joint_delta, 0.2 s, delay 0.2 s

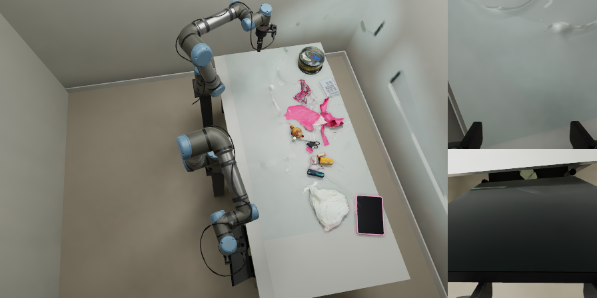R joints -169 -101 -95 -75 88 -76, -36 -881 217, -2 0 -100, -5 -100 0, 88. L joints -63 -77 -107 -87 92 43, 406 376 299, -1 0 -100, -28 -96 0, 88. Camera -65 -995 1866, 6 39 -92, 99 -16 0

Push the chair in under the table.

R515506505489503514500
